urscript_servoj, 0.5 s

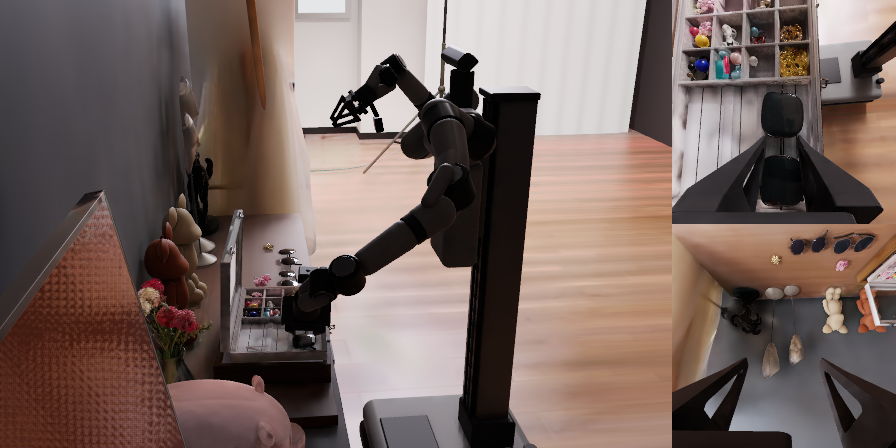R joints 46 72 123 -141 12 -67 -76, 280 -253 399, 78 0 -62, 2 100 2, 89. L joints -30 67 -38 -68 12 -34 -71, 410 383 72, 2 -54 -84, -100 7 -7, 38. Camera 482 1800 838, -9 -93 -34, -100 10 0
servoj([0.8104, 1.2503, 2.1453, -2.4595, 0.2181, -1.1680, -1.3295]) # right
rq_move(2) # right
servoj([-0.5295, 1.1725, -0.6647, -1.1842, 0.2148, -0.5852, -1.2445]) # left
rq_move(147) # left

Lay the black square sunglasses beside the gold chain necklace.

servoj([-0.6182, 1.2981, -0.7624, -1.3734, 0.3056, -0.4788, -1.2260]) # left
rq_move(159) # left
